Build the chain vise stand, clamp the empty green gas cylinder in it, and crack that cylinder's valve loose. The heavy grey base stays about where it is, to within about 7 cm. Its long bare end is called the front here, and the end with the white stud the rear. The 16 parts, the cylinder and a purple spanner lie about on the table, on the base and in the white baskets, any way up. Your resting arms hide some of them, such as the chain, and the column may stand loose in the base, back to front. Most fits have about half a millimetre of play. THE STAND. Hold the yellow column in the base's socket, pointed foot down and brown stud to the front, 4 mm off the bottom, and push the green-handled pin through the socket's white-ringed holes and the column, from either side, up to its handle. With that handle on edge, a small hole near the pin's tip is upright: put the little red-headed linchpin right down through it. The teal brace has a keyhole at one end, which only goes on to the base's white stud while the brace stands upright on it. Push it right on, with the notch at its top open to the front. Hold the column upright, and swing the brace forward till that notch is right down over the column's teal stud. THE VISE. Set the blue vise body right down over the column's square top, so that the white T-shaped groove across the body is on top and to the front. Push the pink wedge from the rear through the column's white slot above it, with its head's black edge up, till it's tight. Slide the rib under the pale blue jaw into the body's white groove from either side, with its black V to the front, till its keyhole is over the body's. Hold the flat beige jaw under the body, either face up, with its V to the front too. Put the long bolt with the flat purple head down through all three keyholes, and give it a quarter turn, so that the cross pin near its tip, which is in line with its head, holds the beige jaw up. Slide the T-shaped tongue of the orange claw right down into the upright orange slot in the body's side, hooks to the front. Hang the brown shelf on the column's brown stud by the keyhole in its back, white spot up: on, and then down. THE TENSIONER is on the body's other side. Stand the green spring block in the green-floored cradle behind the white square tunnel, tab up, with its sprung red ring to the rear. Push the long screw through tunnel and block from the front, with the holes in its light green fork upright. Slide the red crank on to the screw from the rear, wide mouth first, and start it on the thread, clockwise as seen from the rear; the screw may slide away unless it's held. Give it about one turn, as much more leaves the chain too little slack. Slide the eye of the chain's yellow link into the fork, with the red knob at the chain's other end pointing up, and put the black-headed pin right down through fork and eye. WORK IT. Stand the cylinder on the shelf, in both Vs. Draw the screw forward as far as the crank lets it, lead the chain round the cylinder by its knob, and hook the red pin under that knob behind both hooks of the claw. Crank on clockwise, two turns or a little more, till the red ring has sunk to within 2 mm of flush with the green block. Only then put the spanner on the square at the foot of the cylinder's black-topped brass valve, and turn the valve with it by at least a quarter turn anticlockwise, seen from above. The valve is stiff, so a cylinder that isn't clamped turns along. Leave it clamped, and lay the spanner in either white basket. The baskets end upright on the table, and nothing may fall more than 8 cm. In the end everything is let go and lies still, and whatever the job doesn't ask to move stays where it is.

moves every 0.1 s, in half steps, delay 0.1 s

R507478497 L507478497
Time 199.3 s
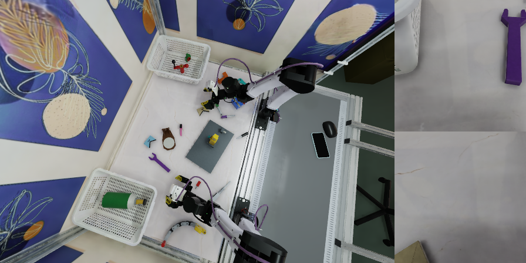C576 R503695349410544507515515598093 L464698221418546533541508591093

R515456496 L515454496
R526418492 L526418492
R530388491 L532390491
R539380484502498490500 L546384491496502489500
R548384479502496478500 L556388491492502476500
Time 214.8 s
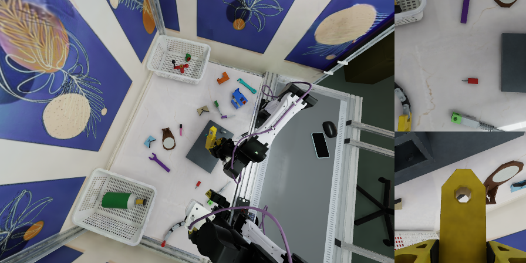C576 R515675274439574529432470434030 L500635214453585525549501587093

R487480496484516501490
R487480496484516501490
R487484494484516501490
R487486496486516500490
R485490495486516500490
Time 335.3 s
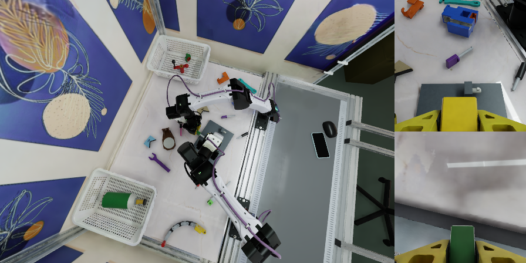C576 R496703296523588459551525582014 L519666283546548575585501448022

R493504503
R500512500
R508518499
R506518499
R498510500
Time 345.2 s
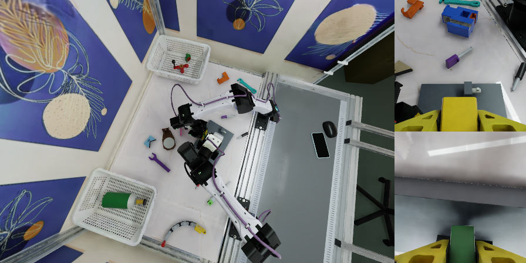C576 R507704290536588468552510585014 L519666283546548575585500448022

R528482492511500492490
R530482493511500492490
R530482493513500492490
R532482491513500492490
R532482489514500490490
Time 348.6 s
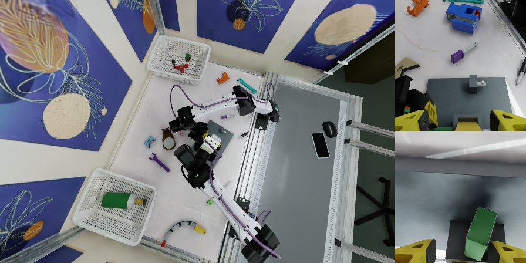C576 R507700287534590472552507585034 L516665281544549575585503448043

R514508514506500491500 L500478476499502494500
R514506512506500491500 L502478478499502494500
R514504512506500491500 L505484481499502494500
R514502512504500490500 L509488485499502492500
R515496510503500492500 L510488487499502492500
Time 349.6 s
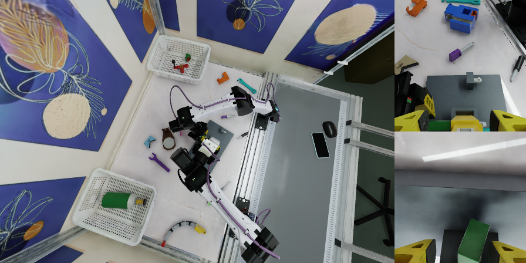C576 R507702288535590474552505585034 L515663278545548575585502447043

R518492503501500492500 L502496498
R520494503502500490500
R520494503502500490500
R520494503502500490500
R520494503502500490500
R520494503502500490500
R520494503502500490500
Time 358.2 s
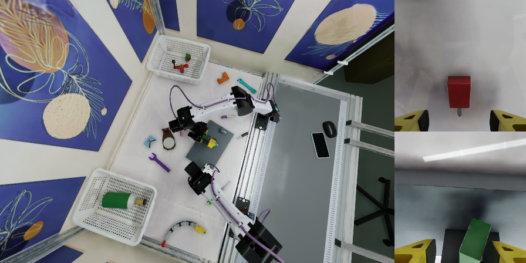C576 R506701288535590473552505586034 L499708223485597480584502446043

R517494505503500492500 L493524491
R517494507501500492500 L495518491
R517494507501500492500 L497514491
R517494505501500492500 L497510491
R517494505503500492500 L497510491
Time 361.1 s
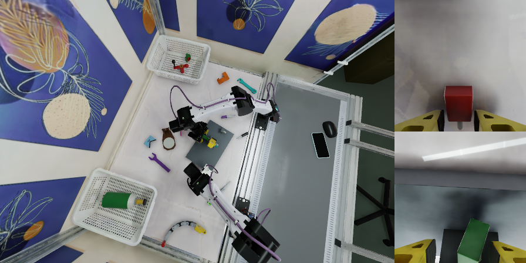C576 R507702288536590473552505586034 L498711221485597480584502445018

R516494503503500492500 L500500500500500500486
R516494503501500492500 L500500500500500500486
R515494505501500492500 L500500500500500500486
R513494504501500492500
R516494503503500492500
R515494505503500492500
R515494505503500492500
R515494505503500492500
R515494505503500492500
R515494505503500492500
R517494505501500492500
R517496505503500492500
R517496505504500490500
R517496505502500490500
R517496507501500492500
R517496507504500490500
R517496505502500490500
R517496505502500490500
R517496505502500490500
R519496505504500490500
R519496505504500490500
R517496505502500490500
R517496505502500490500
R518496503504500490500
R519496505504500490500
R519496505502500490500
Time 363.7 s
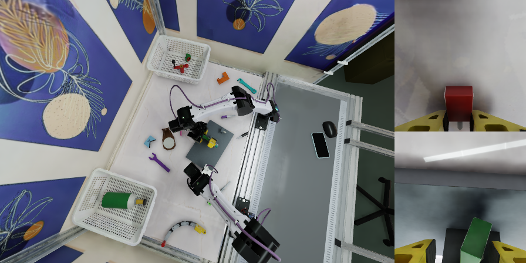C576 R506701288535590473552506585034 L498711221485597480584502445015

R519496505504500490500
R521496506504500490500
R519490507499494494535 L500476500
R514482512494490499535 L502452502502498500490
R514476512489486502518 L504424515510496504490
R514472514487484504500 L504400527519492507490
R514466512487484506500 L509392534525490510490
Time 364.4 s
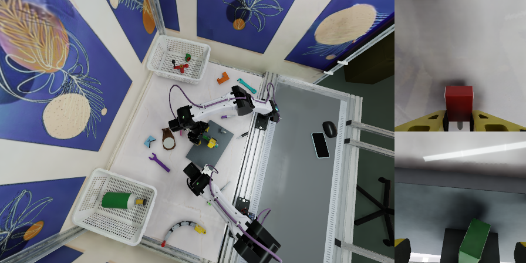C576 R506701289534590473549508587069 L498707222485597481584502446015

R513464508485484508500 L519394533525490508490
R512464504484482510500 L529398531526488504490
R512466504482482509500 L537398532528488505490
R510472504487486508500 L530418525522490502490
R508472503484484510500 L535418524524488502490
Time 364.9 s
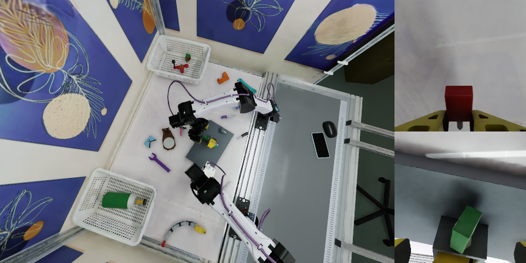C576 R506697291531590470541515590069 L499690227479598495587516453015

R506472501484482514500 L537414522526486500490
R504468501481480515500 L544400526530484503490
R500472500484484514500 L535414522526486502490
R494468499478482521500 L540416519528480501490
R492466499475476526500 L546418514531474499490
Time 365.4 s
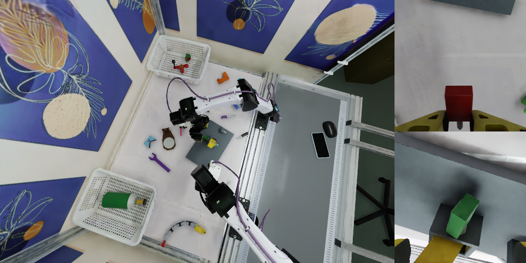C576 R506694292530590468532522592069 L503676230477597506590524463015

R492468497478478525500 L542426513529478499490
R481464493474474534500 L542428517533470499490
R477466490471472540500 L538440516533462497490
R475466490468468545500 L535460524531456495490
R463466488465466553500 L526470529531450495490
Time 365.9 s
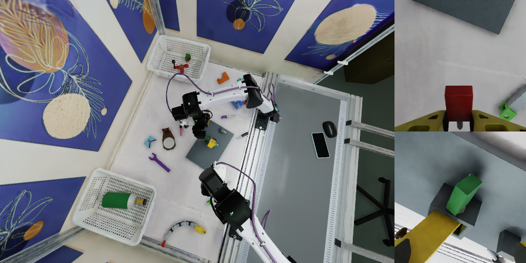C576 R509688293528588462519533592069 L510668231476596515595526483015

R452466482464466561500 L516488541533448497490
R443472478463464567500 L510502548535446500490
R439474474464464571500 L507508566540448504490
R433474473463464575500 L501504583545448511490
R435474473463466575500 L500486599554454517490
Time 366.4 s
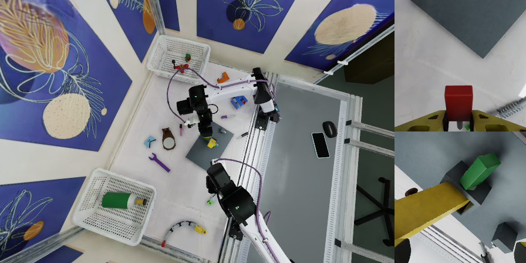C576 R513683293524585454498548588069 L515672237477595518597521513015

R437474476463466577500 L498474609559458522490
R441474478465466577500 L502456612565464525490
R443476478467466576500 L506442612569468525490
R439478478473474568500 L498438589559474522490
R440480480473474567500 L502428587560476520490
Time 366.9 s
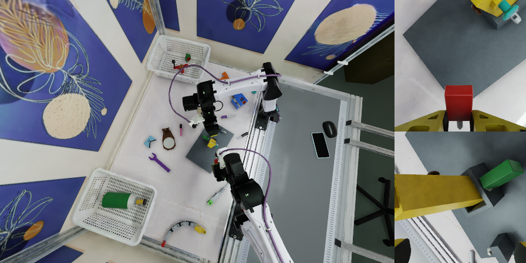C576 R515680292516582445473558577069 L521674252467588535592522533015

R444482481473474567500 L508424588562478520490
R446484483476478563500 L510430577554484517490
R448482485475478567500 L515428580560484516490
R450482486475474569500 L517420584564480515490
R447484487475478565500 L513426571559482514490
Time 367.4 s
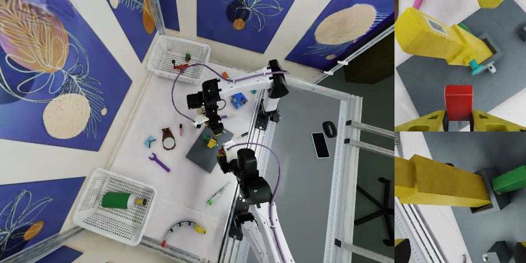C576 R518679292512578439458560568069 L525670264459576550588519544015

R449486488475476567500 L518426578563480512490
R453488488474474571500 L515434581567476511490
R461492490473470577500 L518456586569468511490
R463494492474468583500 L520476588571464512490
R461496494474468587500 L505500572567456513490
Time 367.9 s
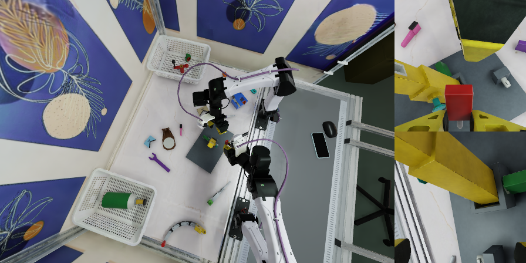C576 R522680293509574433441558556069 L532669276451560564584511553015

R457498493476468587500 L491510555565452513490
R449494492479472582500 L483492542559458510490
R447494491479474580500 L479492527557458509490
R448494494479476580500 L477498517555458511490
R452496496481476578500 L480512509549460512490
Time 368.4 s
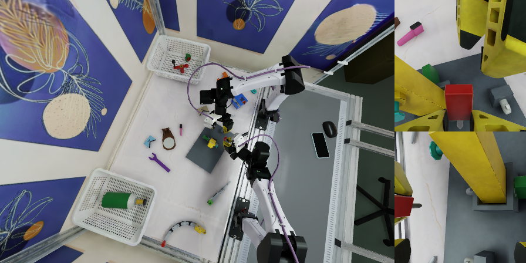C576 R527684294503569428423548542069 L533682282435545561571507570015

R452496494481478578500 L480516497541464511490
R448492494483478576500 L479502493541468511490
R448490494484482572500 L481488493539470508490
R446488493487484569500 L485486495537474508490
R446484493488488561500 L492478501532480505490
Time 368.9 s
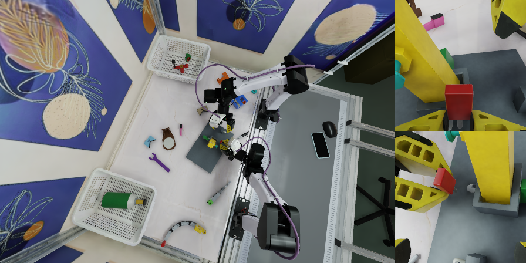C576 R529687294499565424412535532069 L529693279423535554559504581015

R446482493489490557500 L490478498528486505490
R446482493489490555500 L490478498524488504490
R448484494489492553500 L488482498522490504490
R450484494490492551500 L486486498519490505490
R450484494490492551500 L484486497517490505490
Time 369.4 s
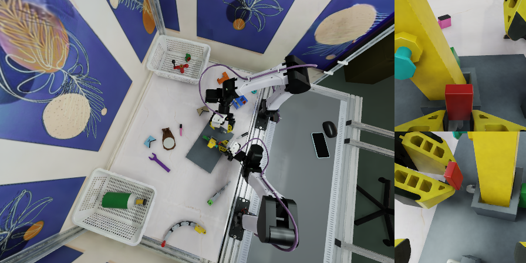C576 R530687294497564423408529528069 L528695279421532553556500583015

R450482494490492551500 L480484497517490505490
R450484494490492551500 L478482498515490505490
R450482494490494549500 L484480499515490505490
R448480494490494547500 L489480502513492506490
R446480493491496545500 L494480501511494506490
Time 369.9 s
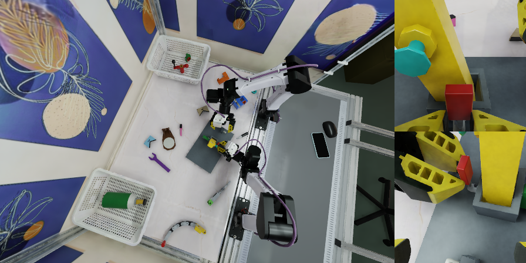C576 R530688295496563422407525526069 L526696278420530552554497584015

R446478493491496543500 L494480499509494506490
R446480493491496543500 L494480499509494506490
R450482496491496541500 L494480499509494506490
R452486496494498536500 L494482499507494505490
R456488499497498532500 L496486499506496503490
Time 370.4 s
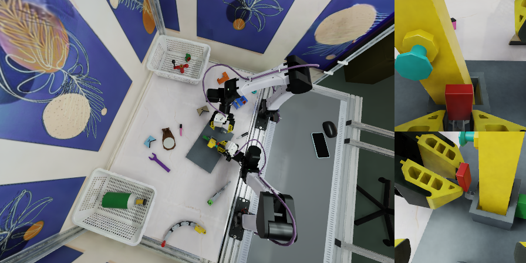C576 R529687294493559420405520524069 L525695278419528552553496585015

R460492499500500526500 L498492500
R465494500500500522500 L500496502
R471496501501500516500
R480498501502500512500
R486498502501500508500
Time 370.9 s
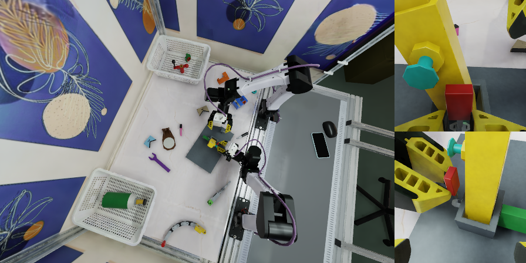C576 R525686294488557419403512523069 L525694278418526551552495586015

R490500500
R496500501
hold
hold
hold
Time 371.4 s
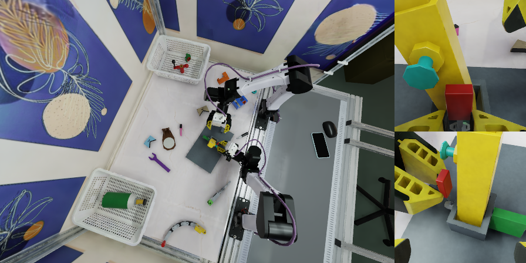C576 R524685294486557419403508523069 L525694278418526551552495586015

L500500500504500499490
L498500500509500495490
L498502498515500492490
L497504495522502487490
L495508493527502484490
L495508495529502482490
L498506500532504481490
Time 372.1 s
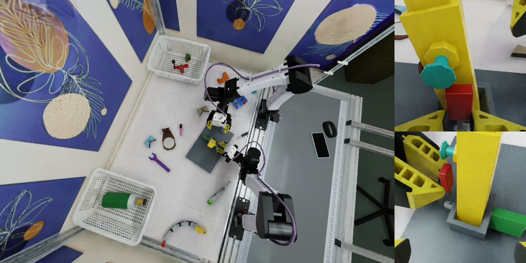C576 R524685294486557419403508523069 L524694276418524552550487585015

L502506502532506481490
L503510507525506484490
L505514509518506487490
L507512509514506490490
L505508507510506491490
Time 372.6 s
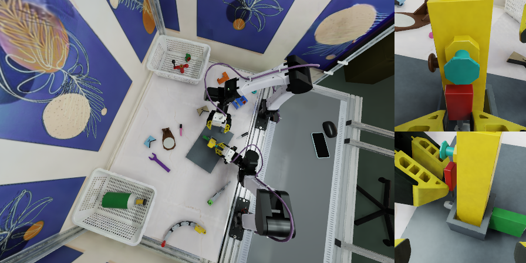C576 R524685294486557419403508523069 L523695276420523555549474583015

L505504505507506493490
L505504505507504493490
L503506505505504495490
L503506505505504495490
L504506503503504494490
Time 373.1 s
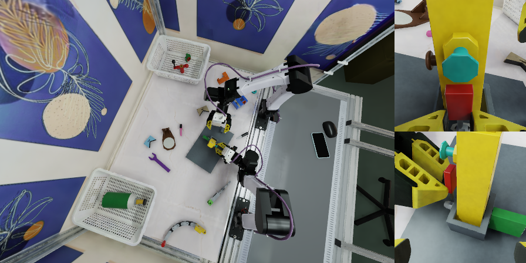C576 R524685294486557419403508523069 L523696277420523556549471582015

L502506500
hold
hold
hold
hold
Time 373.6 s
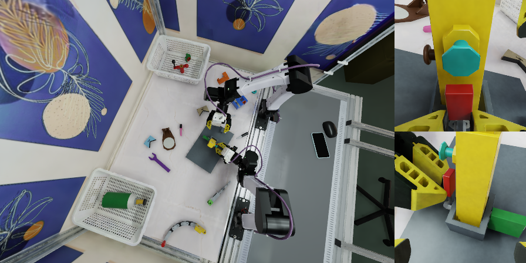C576 R524685294486557419403508523069 L524696277422524557550469581015

L500502500
L500504500
L500506502
L502508502
L501510504502500500490
L501508504
L503510507
L503510505
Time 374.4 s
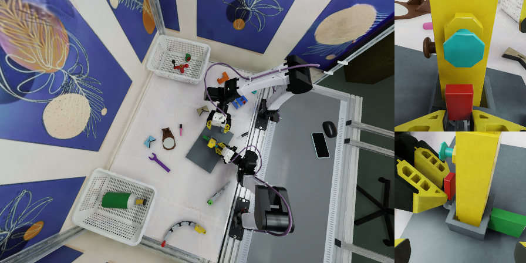C576 R524685294486557419403508523069 L524698277422524558550469581015

L503512505
L503512505
L503514507
L503516507
L503512505
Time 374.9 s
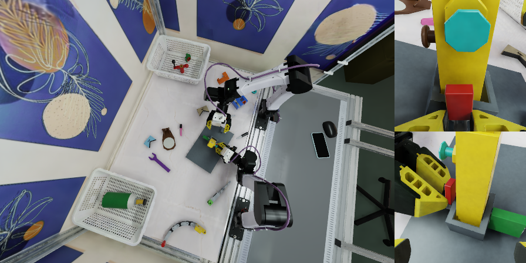C576 R524685294486557419403508523069 L524700278422524559550467580015

L503506505
L502502502
hold
hold
hold
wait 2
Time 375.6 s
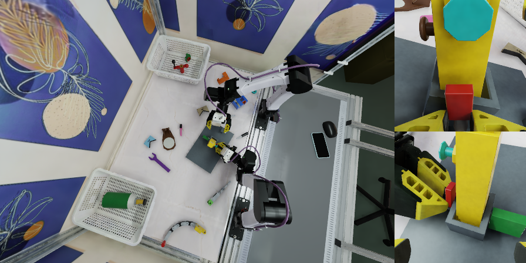C576 R524685294486557419403508523069 L524701278422524559550467580015

hold
hold
hold
hold
hold
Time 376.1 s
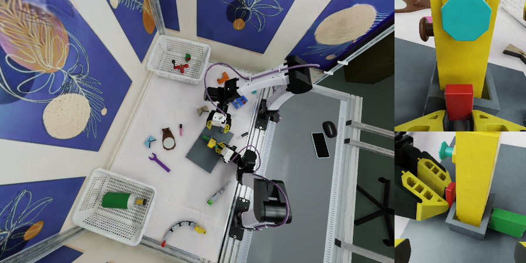C576 R524685294486557419403508523069 L524701278422523557550468581015

hold
L500502500498500500514
L500502500498502500510
L500502500498502500508
hold
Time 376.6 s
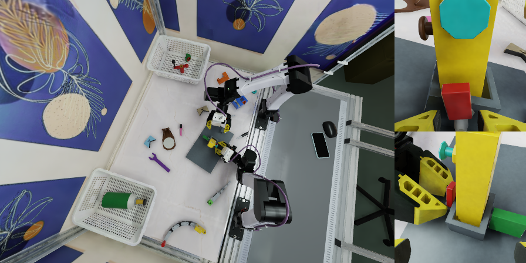C576 R524685294486557419403508523069 L524701278421524557549469581026

hold
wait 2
R496500512503506494500 L516496490
R492498525508514489500 L530492481
R491498545511522482500 L528482462498500500500
R492500560516530474500 L524472449498496498500
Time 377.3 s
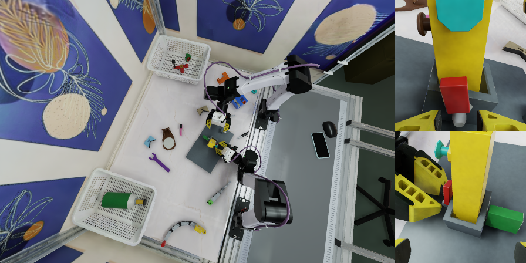C576 R523685296484558420404509526069 L526702277422525558551470581025

R497502568517534468500 L501454433497490495500
R502506573518536464500 L482444424495486495500
R508508552515528470500 L480460436492488497500
R513510547513526470474 L473472431488488496540
R515512545513524470474 L468480422483488495540
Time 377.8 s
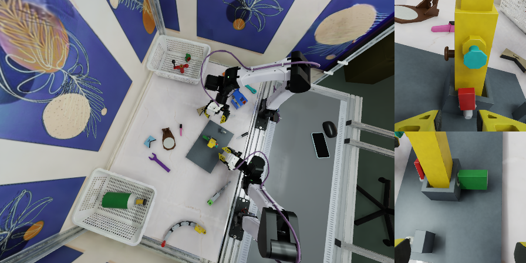C576 R520683308478567429412519544063 L528691269423527557549468581034

R512508551513526472486 L464474413481486495527
R511508555513528472500 L464466413483488493506
R514510551513528470500 L466474413479490493500
R516512551513528470500 L466480409475490490500
R516512537510520475500 L477496431477494492500
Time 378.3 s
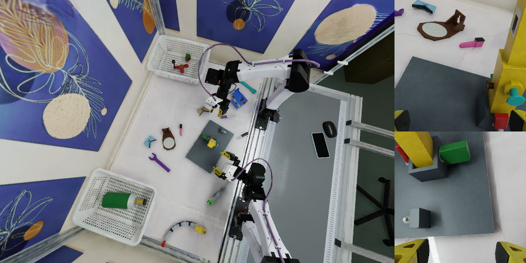C576 R521684317478574436423527558044 L521681255419532550541470586070

R518512537510520475500 L478492436477496490500
R520512540510522473500 L478480438479496491500
R521512548513526472500 L471458430484494489500
R518512539510522477500 L482462450489496492500
R520512538510522477500 L482468446485498491500
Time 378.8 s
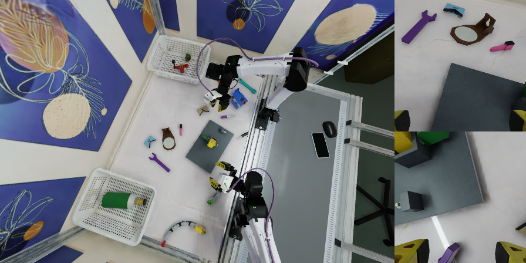C576 R522684325479579443435532569044 L515676242418539541534476591070

R524514540510522475500 L481472440481500491500
R524514549511526471500 L473458429481498491500
R520512538510520477500 L482460448487500494500
R524512538510520475500 L484464451485502491500
R528512539510522475500 L483468444481502491500
